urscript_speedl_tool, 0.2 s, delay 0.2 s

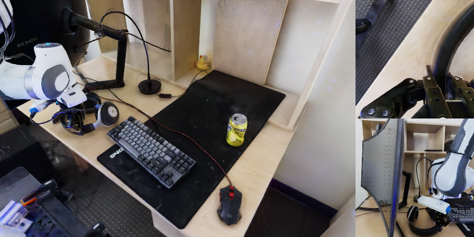R -388 603 626, -2 100 -2, 0 2 100, 16. Camera 638, -1 66 75, 100 2 0

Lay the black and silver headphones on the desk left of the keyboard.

speedl(in_tool([0.002, 0.000, -0.001, 0.00, 0.00, 0.00]), a=5)
rq_move(255)
